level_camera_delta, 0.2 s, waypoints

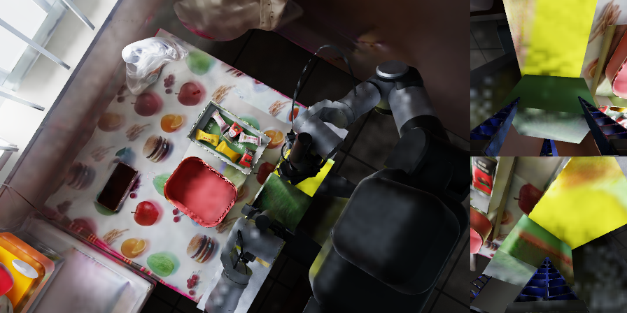R 182 1154 -5, -9 92 -37, 98 15 14, 0. L 108 1151 -117, 20 98 4, -83 15 53, 103. Camera 1302, 0 100 7, 100 0 0

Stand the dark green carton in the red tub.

R489474493497499502500 L500475509504501499500
